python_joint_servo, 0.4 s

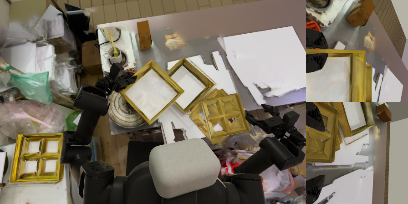R joints 3 -7 -47 -128 32 47 93, 374 -447 197, 75 31 -59, 37 -93 -2, 92. L joints -16 36 -5 -125 16 73 -39, 515 191 196, 56 -52 -65, -68 -73 0, 8. Camera 155 69 1102, 23 1 -97, 5 -100 0
right.servo_j([0.061, -0.120, -0.819, -2.238, 0.557, 0.823, 1.617])
right.gripper.move(0.092)
left.servo_j([-0.279, 0.627, -0.084, -2.179, 0.284, 1.276, -0.683])
left.gripper.move(0.008)

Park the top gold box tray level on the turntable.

left.servo_j([-0.124, 0.715, 0.080, -2.206, 0.311, 1.185, -0.767])
left.gripper.move(0.000)
